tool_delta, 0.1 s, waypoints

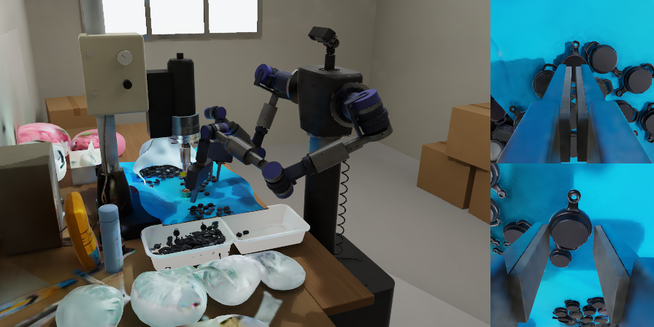R -146 782 1938, -10 94 -34, 97 1 -26, 25. L -218 781 1699, -21 97 9, 34 -1 94, 2. Camera 930, 0 34 94, 100 0 0

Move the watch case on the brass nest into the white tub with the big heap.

R500500500501499500489 L501502522501499500498
